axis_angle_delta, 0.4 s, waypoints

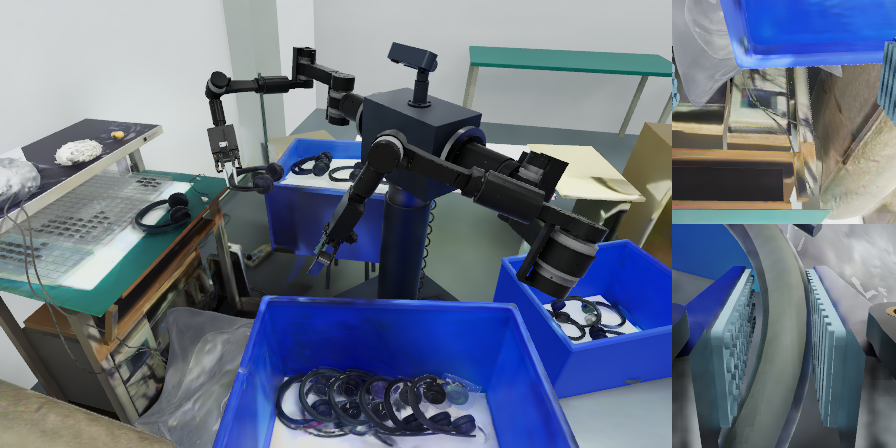R 449 -412 98, 18 69 -70, 94 -34 -9, 18. L 465 170 146, 37 -28 -89, 66 75 3, 70. Camera 852 823 775, -47 -68 -56, -83 56 0

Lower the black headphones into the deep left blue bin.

right position: 10.1 12.0 0.3; rotation: -0.33 -0.35 0.88 9.6; gripper: 0.0
left position: -3.9 -10.3 0.6; rotation: 0.12 -0.45 -0.89 0.5; gripper: 7.2
